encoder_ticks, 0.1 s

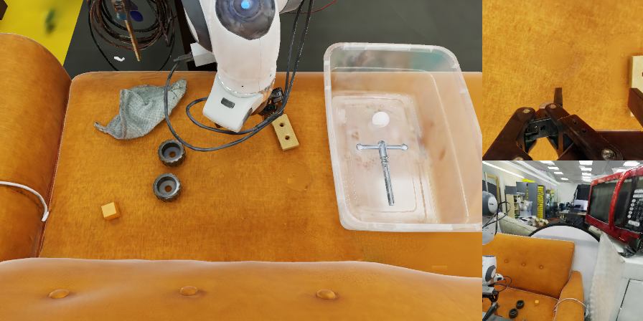R joints 7 67 5 -120 -15 176 8, 375 115 82, -20 2 -98, -23 97 7, 68. Camera 772 103 674, -46 0 -89, 1 100 0
2122,2812,2101,679,1879,4050,2144,68

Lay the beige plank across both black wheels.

2179,2817,2115,674,1882,4093,2172,67
